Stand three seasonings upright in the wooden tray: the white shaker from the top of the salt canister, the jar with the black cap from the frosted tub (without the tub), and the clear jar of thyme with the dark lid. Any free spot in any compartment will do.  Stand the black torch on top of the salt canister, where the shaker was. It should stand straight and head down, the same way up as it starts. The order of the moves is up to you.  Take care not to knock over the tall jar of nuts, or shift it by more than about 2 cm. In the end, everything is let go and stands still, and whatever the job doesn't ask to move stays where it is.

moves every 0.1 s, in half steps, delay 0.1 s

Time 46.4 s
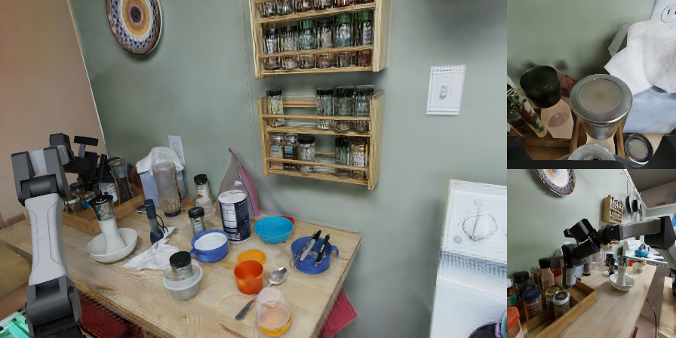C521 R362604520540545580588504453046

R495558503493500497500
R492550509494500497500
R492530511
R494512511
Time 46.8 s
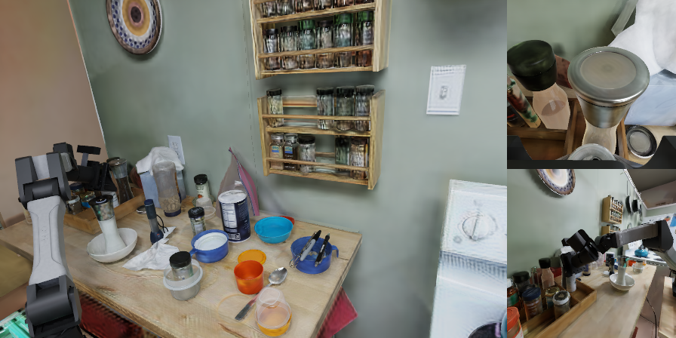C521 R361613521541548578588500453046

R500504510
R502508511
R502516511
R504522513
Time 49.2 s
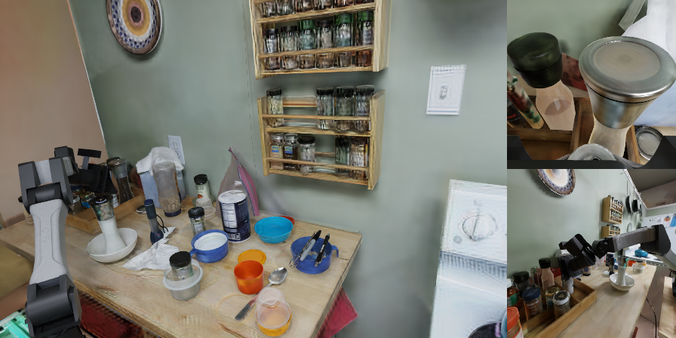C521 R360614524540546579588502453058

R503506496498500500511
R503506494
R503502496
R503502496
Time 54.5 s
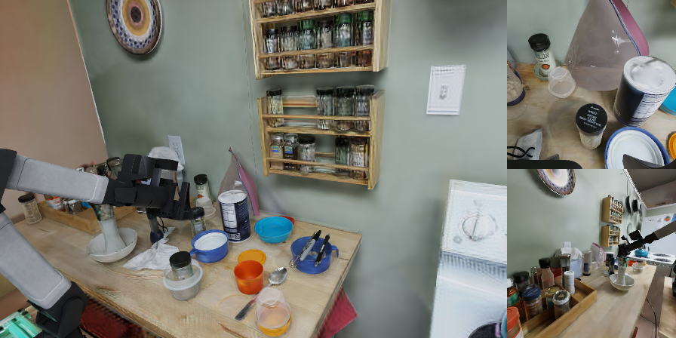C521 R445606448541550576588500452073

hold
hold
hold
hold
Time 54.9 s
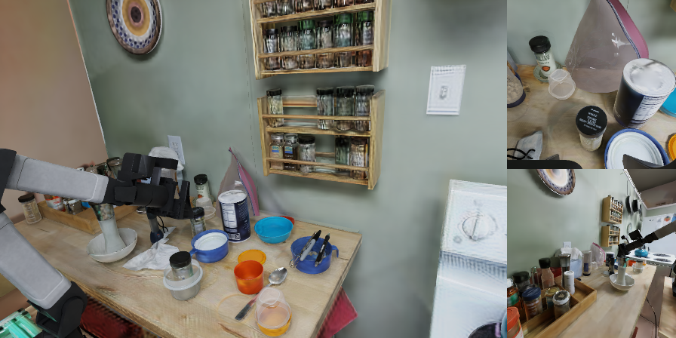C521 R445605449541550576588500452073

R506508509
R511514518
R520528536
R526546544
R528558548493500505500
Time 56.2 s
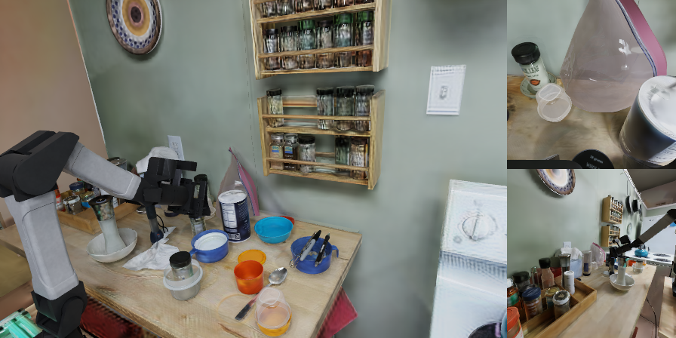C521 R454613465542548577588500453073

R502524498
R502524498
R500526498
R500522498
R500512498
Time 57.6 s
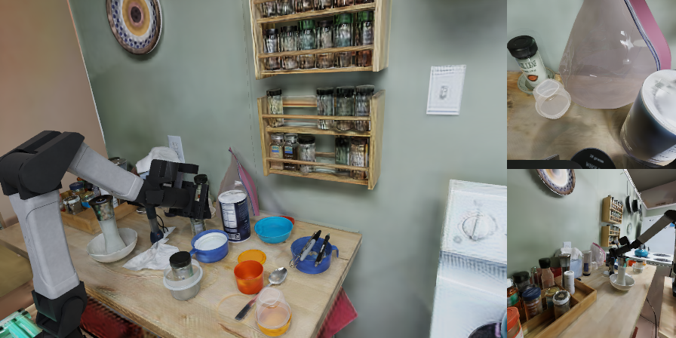C521 R454616465541550576588500452070

R500502500500500502489
R498502500500500500489
R500502500500500500489
R500500498500500500489
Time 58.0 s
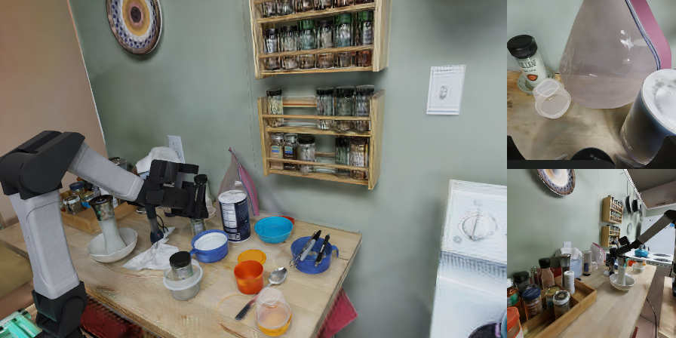C521 R454616465541550576588500452050

R500500500500500500494
R500500500500500500489
R500500500500500500494
R500500500500500500489
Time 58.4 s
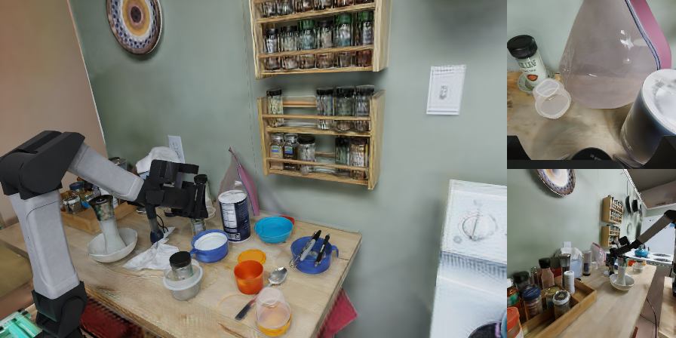C521 R454616465541550576588500452047

R500500498500500500494
R500500500500500500494
R500486498500500500494
R498474498500500500504
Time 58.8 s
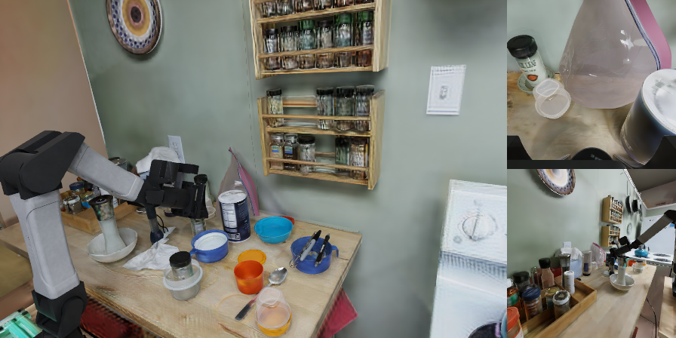C521 R454616465541550576588500452046

R500442500
R500412500
R499366508509498496500
R498322520516498493500
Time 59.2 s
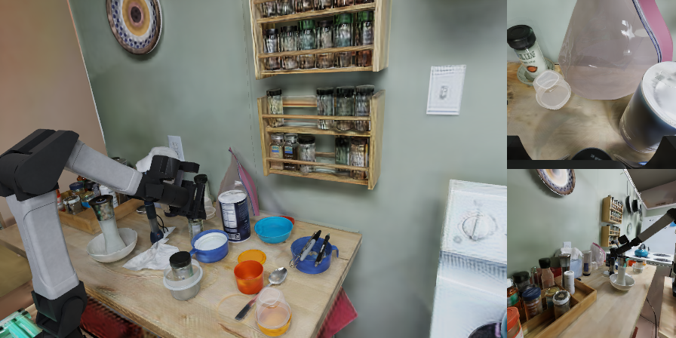C521 R452614462538559571588500452046

R490292531522496490500
R480288533525494488500
R455320532520490490500
R435354533518488493500
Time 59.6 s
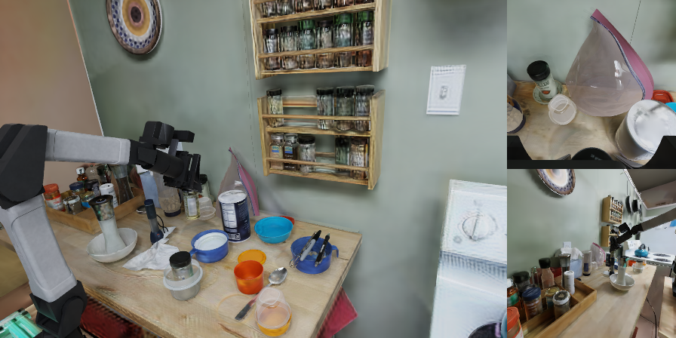C521 R449586466537555575589500455046

R405388539515484495500
R386404544513482496500
R365418548513480496500
R358424553515480497500
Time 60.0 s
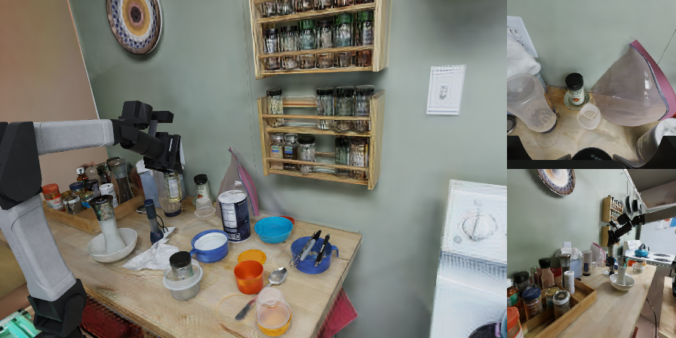C521 R430577474527554579595500467046

R356446554513480498500
R356464554510480500500
R358490555506482499500
R358504555506482501500
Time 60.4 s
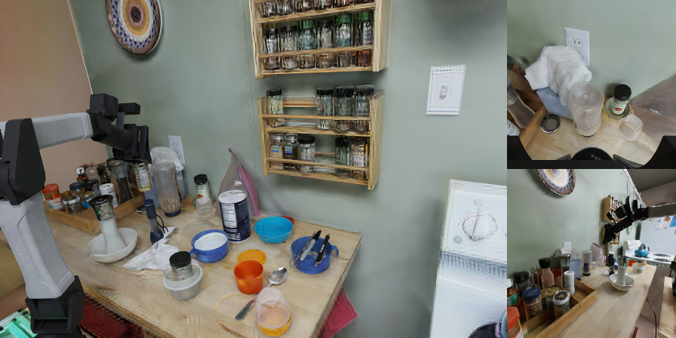C521 R407575481517553583598500480046

R361514556508482501500
R363516556508482501500
R366524552508482501500
R368530553508482501500
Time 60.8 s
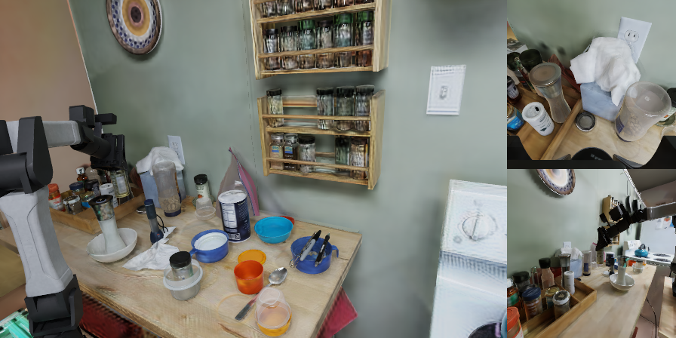C521 R381585491504553585600500495046

R379532547508484501500
R390530543508484501500
R410520536508488501500
R423510532508490501500
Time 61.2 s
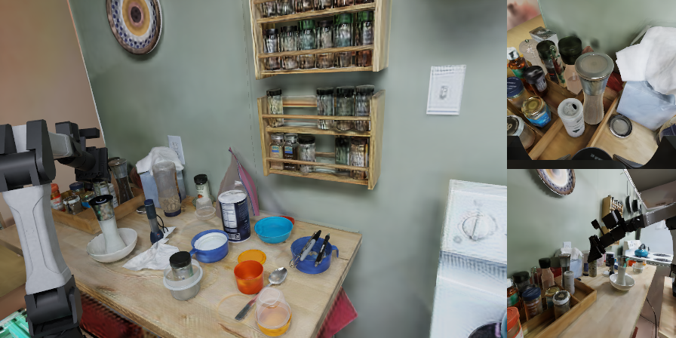C521 R364596497496554584600500505046

R440498527510492502500
R453488524509494504500
R469478515509498504500
R477472512509498504500
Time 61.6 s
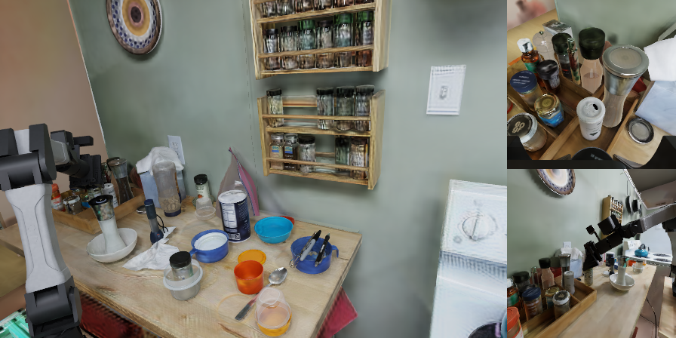C521 R359600499494554584600500507046

R482468509509500504500
R482468509508500501500
R482468509508500501500
R482470507507498503500
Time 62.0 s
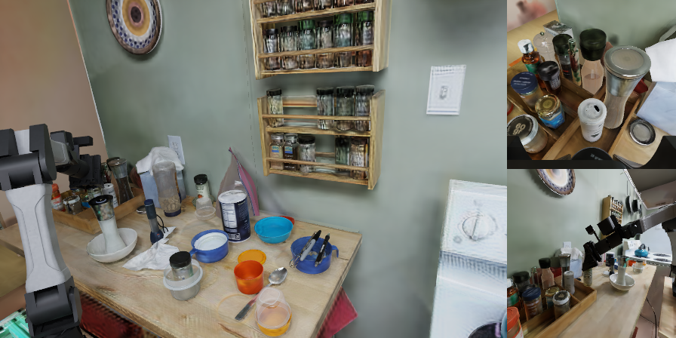C521 R358598500494552585600500507046

R487478504506498503500
R494486501
R498486502
R498488502
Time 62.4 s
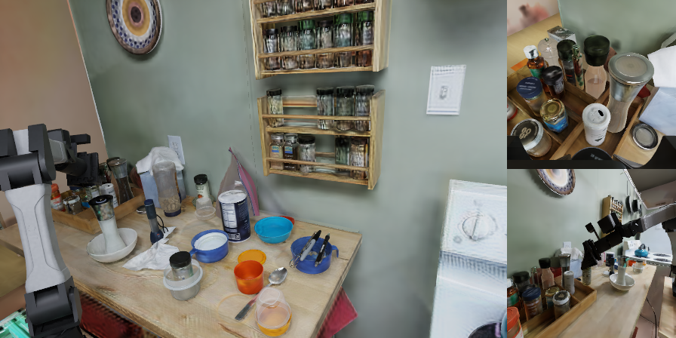C521 R357597500493551586600501508046

R498490502
R498492500
R498492500
R498492500
R498492500
R500494500
R500494500
R500494500
R500496500
R500496500
R500496500
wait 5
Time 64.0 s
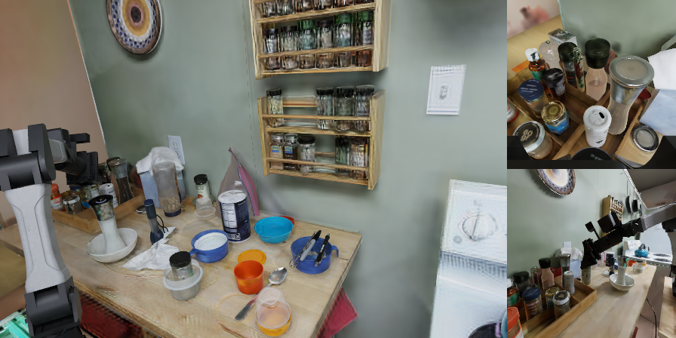C521 R357596501493551586600501508046

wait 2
R492498511500502500500
R485498524500504500500
R479510535500506500500
R476544540496508497500
R485592528487510494500
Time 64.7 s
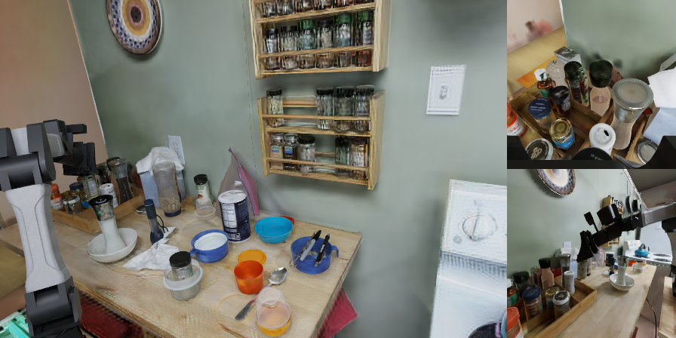C521 R353587506491544589600504508046

R495618515485508491500
R507616507487508494500
R516610503489508494500
R520606493485508491500
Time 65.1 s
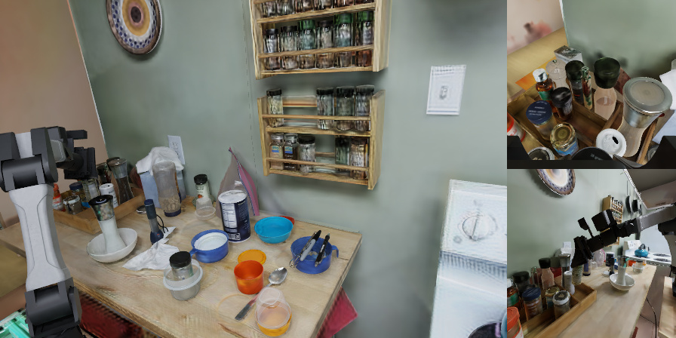C521 R351593509492543590600505506046

R528618491482506488500
R536618492482506488500
R538616493481506490500
R536608492481506490500
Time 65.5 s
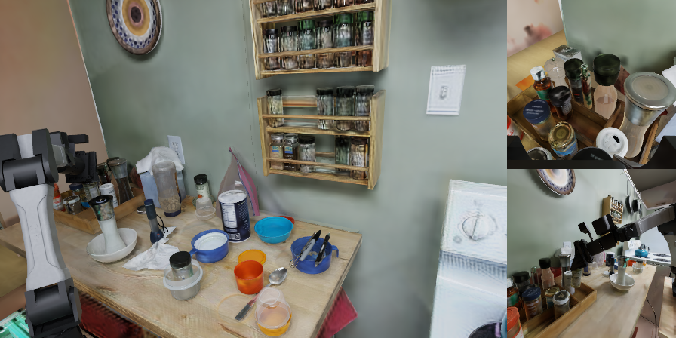C521 R351598510493543590600505506046

R538604495481504490500
R535602496481504490500
R533602496481502490500
R531606496481502490500
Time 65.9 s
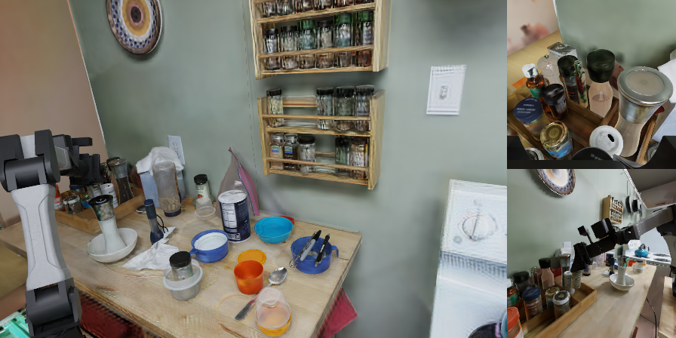C521 R354600511494543590600505504046

R529604495481502490500
R530602493481502490500
R528598491482502488500
R527592489483502491500
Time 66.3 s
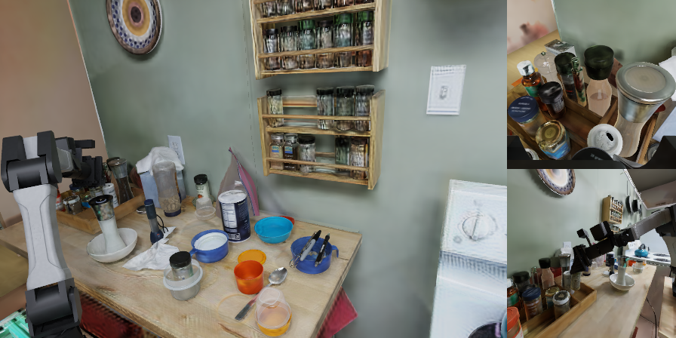C521 R354602512494544590600505504046

R527590489483502491500
R527590487481502490500
R527588487482502488500
R523578488483502491500
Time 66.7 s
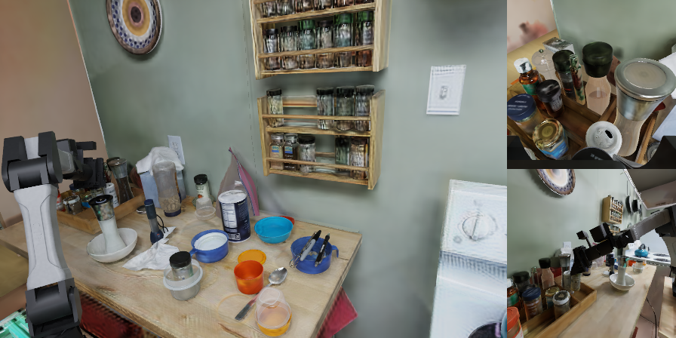C521 R356607511495546589600504504046

R514550490489500494500
R505516497
hold
hold
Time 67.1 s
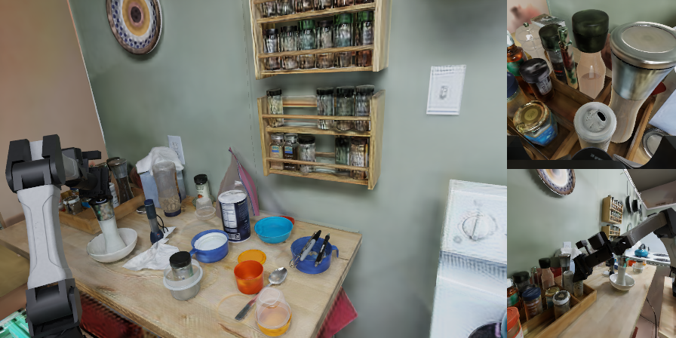C521 R357614510496550586600501503046

R500498498500500500516
R500498500500500500516
R500498498500500500511
R500498500
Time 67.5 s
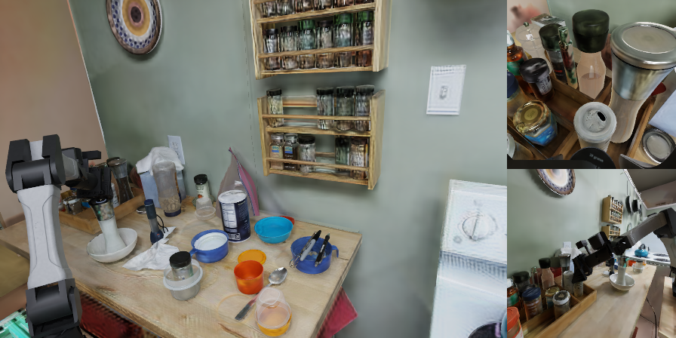C521 R357614510496550586600501504061

hold
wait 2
R498488489
R495476481
R497452463
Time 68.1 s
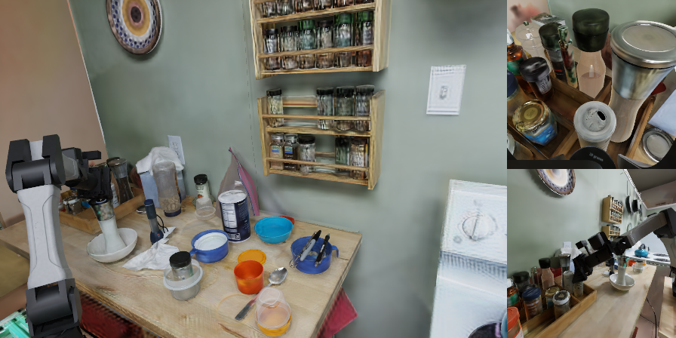C521 R358615509497552585600500504061

R495418450
R514384446509498504500
R527368444513498505500
R559378446511492504500
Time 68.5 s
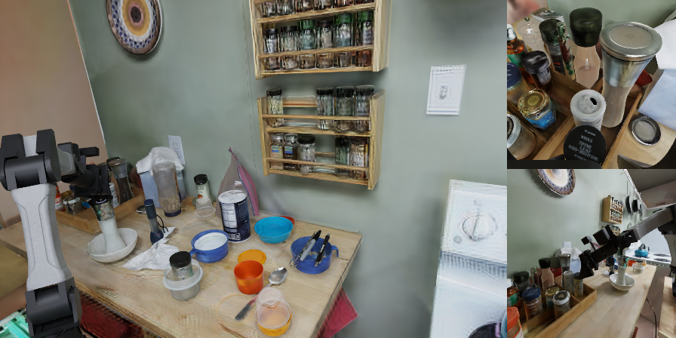C521 R361604500497553585600500504061

R584396451508486501500
R617420449504480501496
R625430442502476498500
R617442430502468498495
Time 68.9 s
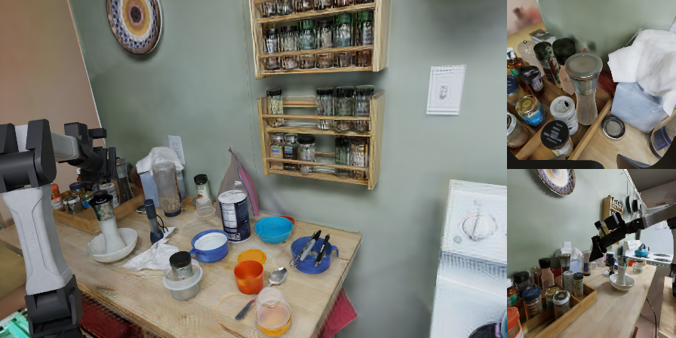C521 R381591492494552585600500506055

R608444424504464499500
R601460415506460499500
R596470408506458499500
R586490398506458499500
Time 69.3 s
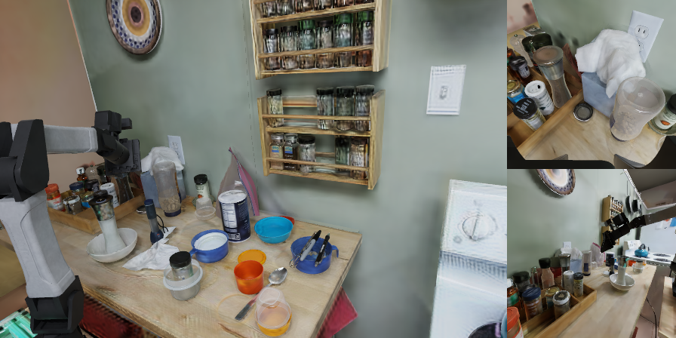C521 R408585476484553583598501518053

R579500395506456499500
R556514396508458499500
R540520404511460498500
R515524419513464498500
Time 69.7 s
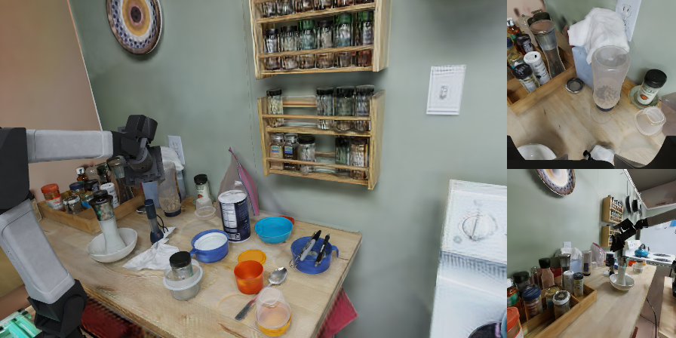C521 R421589460474554580596503529053

R505524432513470496500
R495518452513476496500
R492512464511482496500
R491500482509486496500
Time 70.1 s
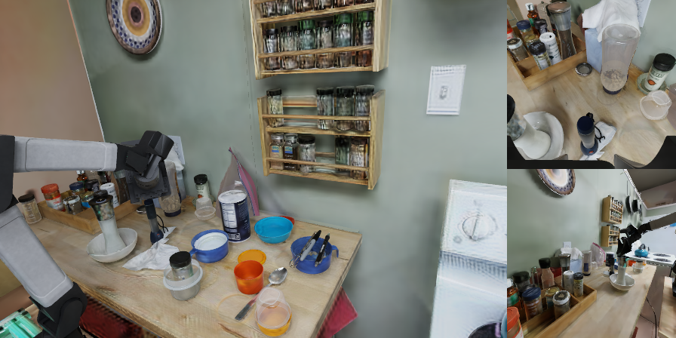C521 R423595450466552578592502538053

R490494490507490497500
R493490497507494497500
R494492497504496499500
R494492497
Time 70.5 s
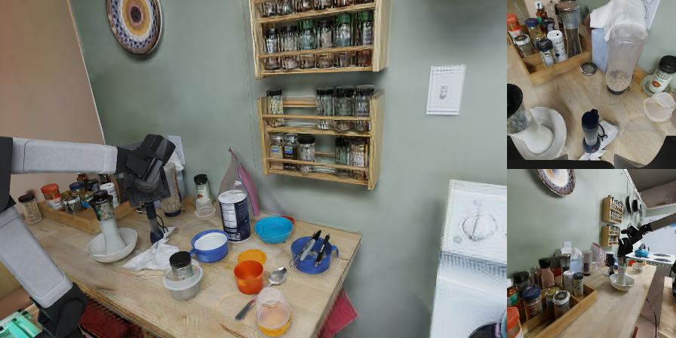C521 R423595449464551578591501541053

R494492497
R496494497
R496496499
hold
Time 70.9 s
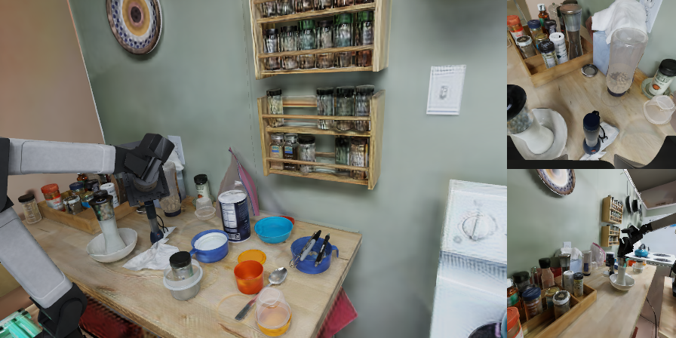C521 R422594449464550578591500542053

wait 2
R494510511
R488518520
R483530537
R476544551
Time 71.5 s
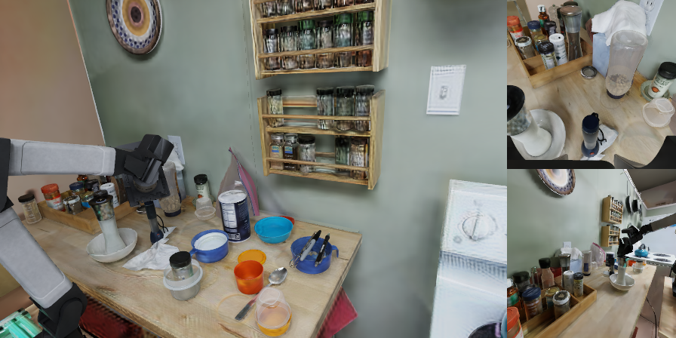C521 R421595453463547580590496544053

R475560556491504504500
R476570554489506506500
R479564547489506504500
R482556541489508504500
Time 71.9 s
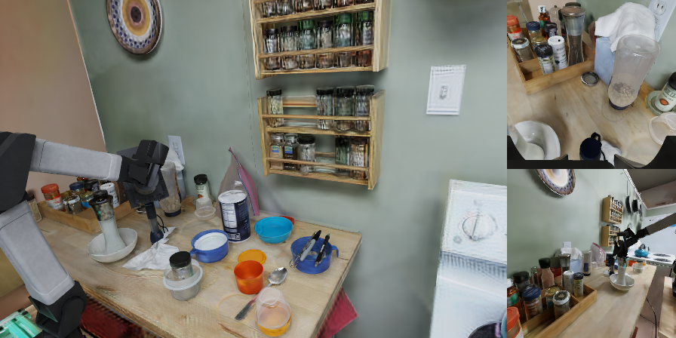C521 R417601461462547580589497545053

R488546532489508504500
R491538525489508502500
R495530515491506502500
R498522512494506501500
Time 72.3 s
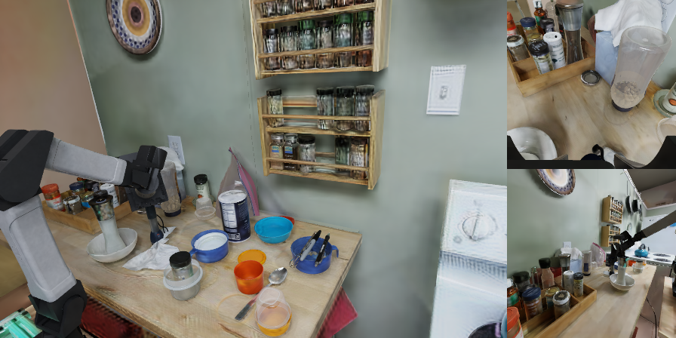C521 R415605465462548579590499544053

R501518508494504501500
R499520508494504501500
R499518508494504501500
R499518506494504501500
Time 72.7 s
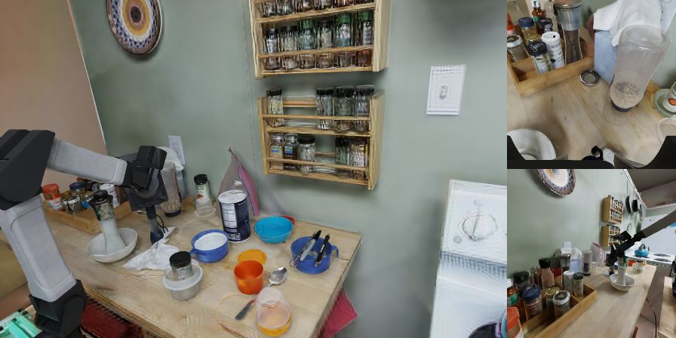C521 R415606465463549579590499543053

R501514506
R501506504
R501500504
R502498502
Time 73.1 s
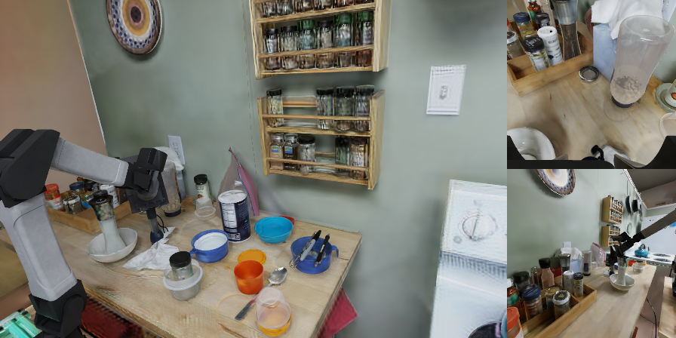C521 R415608465464551578591501542053

R502496502
R500496502
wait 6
R500498502502500498494
R502498502502500498494
R500498500500500500489
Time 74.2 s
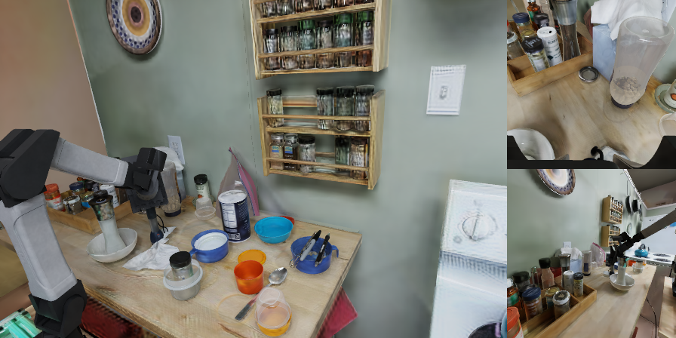C521 R415607466464550579591500542044

R500500498500500500489
R500500498500500500489
R500500498500500500489
R500500498500500500489
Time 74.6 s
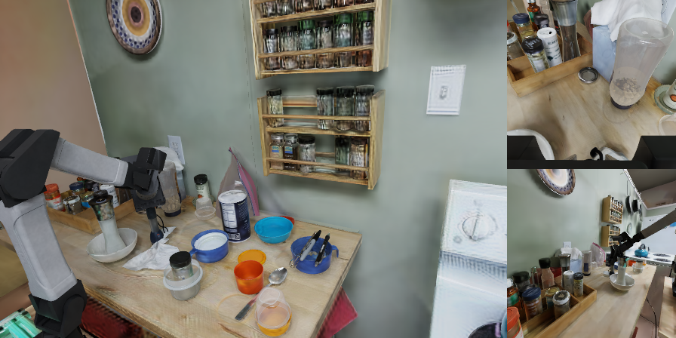C521 R415607466464550579591500542026

R500500498500500500489
R500500498500500500494
R500500498500500500489
R500500498500500500494
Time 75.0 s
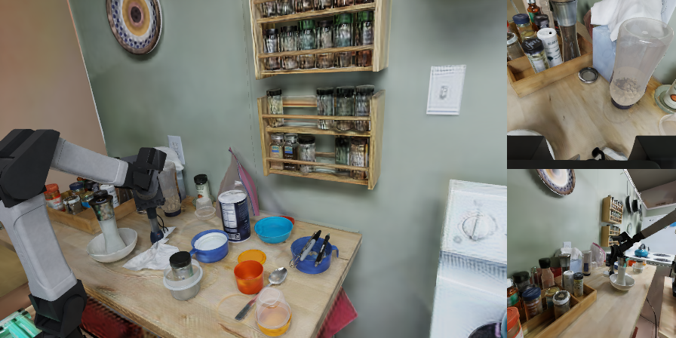C521 R415607466464550579591500542025

R500500498500500500494
R500488498500500500494
R500474498500500500504
R500444500
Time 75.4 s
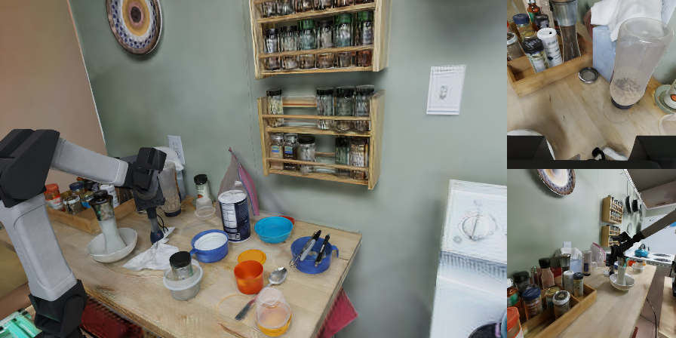C521 R415607465463551578591501542025

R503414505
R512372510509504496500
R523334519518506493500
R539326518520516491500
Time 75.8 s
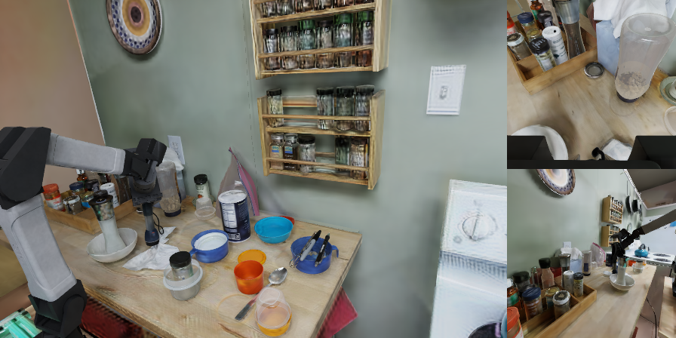C521 R414598463463556574591506541025

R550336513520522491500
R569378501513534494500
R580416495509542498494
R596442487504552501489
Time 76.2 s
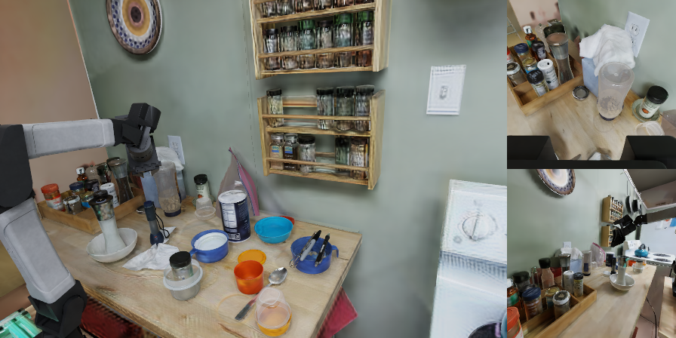C521 R424577464477551583596500527004

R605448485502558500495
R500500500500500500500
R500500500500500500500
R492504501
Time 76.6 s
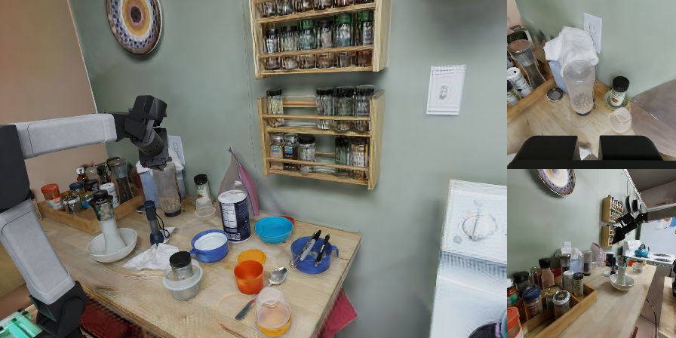C521 R430575464486552584599500516000

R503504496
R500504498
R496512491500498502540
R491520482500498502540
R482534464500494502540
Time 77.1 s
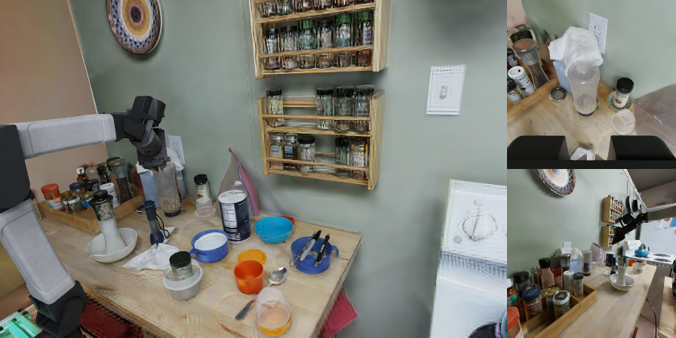C521 R430578463486553584599501516031

R475536449504490501523
R471542436506486499506
R468550431508482499500
R469554439506480499500
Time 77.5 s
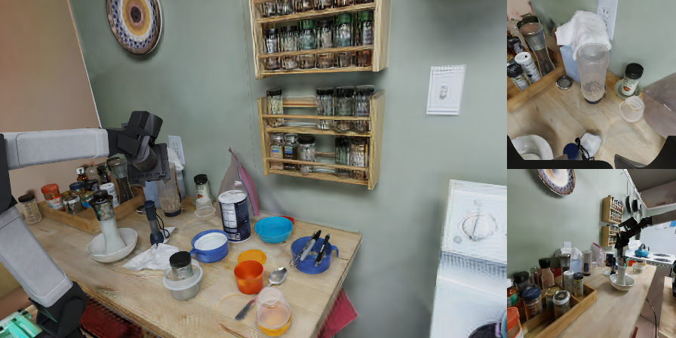C521 R425587452481553583598502521054

R472552452506480501500
R480538468506484499500
R484528475506488499500
R488510486506490499500
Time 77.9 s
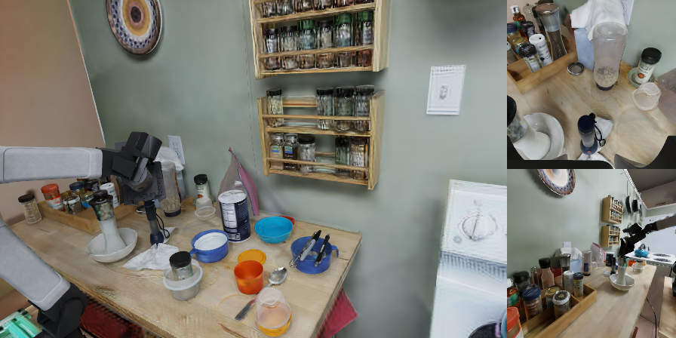C521 R422595447476553582596502527054

R493500493506494499500
R497496495506496501500
R499498496
R499498496
